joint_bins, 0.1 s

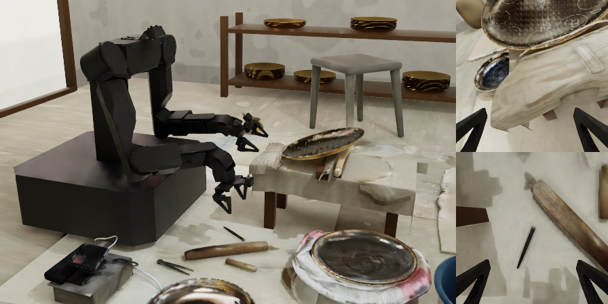R joints -30 17 57 -82 -57 -59 54, 448 -102 160, 29 9 -95, -21 -96 -16, 99. L joints -5 -13 -5 105 -7 -2 -33, 438 239 283, 92 3 -38, -11 -94 -33, 99. Camera 985 -1669 963, -32 88 -34, 94 34 0

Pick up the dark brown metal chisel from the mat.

122 129 137 132 116 119 129 252 128 128 128 128 128 128 128 253
